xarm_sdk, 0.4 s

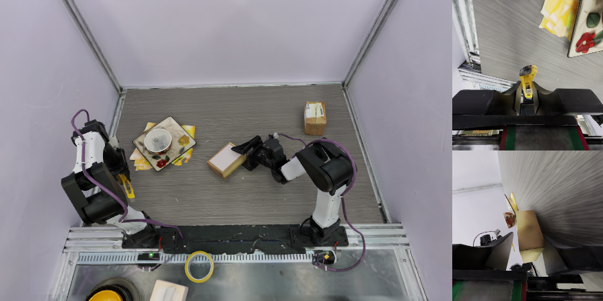R 328 -23 43, 63 65 -42, -30 -30 -91, 64. L 199 407 103, 0 0 -100, 42 -91 0, 24. Camera -178 -1 944, 50 3 -86, -1 -100 -3
right.set_servo_cartesian([327.7, -23.5, 43.0, -115.0, 0.1, -44.0])
right.set_gripper_position(624)
left.set_servo_cartesian([199.4, 406.6, 102.5, -180.0, -0.2, 25.0])
left.set_gripper_position(236)

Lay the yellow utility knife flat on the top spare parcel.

right.set_servo_cartesian([299.8, -53.9, 41.4, -115.9, 1.0, -42.6])
right.set_gripper_position(627)
left.set_servo_cartesian([288.7, 316.9, 145.8, -179.8, -0.3, 0.0])
left.set_gripper_position(0)
